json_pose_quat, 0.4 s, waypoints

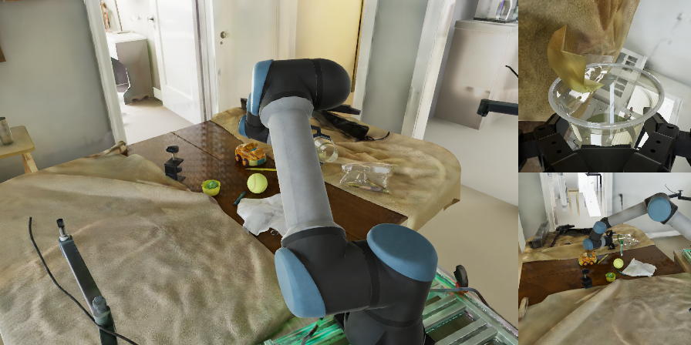R 591 -271 88, -68 -71 -21, 15 -40 90, 79. Camera -331 437 652, 78 -39 -49, -45 -89 0
{"arm": {"position": [0.591, -0.271, 0.088], "rotation": [0.529, 0.763, -0.143, -0.344], "gripper": 0.079}}

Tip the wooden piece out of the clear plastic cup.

{"arm": {"position": [0.591, -0.271, 0.084], "rotation": [0.531, 0.762, -0.148, -0.341]}}
